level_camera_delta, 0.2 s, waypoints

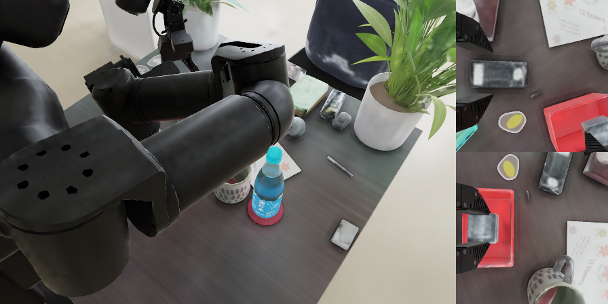R -177 694 537, 14 99 9, 53 0 -85, 40. L -133 712 754, 8 97 -24, -96 0 -29, 64. Camera 790, 0 79 61, 100 0 0

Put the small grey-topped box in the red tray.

R501523501500500500460 L501519495500501500514
